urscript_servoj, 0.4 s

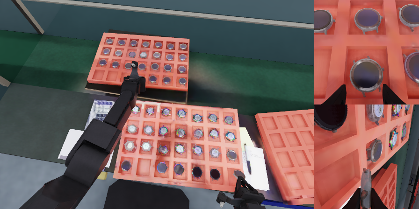R joints 27 67 26 -116 27 -5 35, 281 -361 127, 82 -2 -57, 57 -1 82, 10. L joints 44 4 -16 41 10 17 -39, 682 125 108, 72 4 -70, 6 -100 0, 39. Camera 238 -44 795, 42 6 -90, 15 -99 0
servoj([0.4692, 1.1737, 0.4483, -2.0271, 0.4731, -0.0788, 0.6156]) # right
rq_move(229) # right
servoj([0.7685, 0.0705, -0.2831, 0.7129, 0.1752, 0.2960, -0.6722]) # left
rq_move(157) # left

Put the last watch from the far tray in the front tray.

servoj([0.4433, 1.1365, 0.4687, -1.9852, 0.4986, -0.0684, 0.5887]) # right
rq_move(246) # right
servoj([0.7959, 0.0786, -0.2800, 0.6162, 0.1912, 0.2843, -0.6111]) # left
rq_move(156) # left
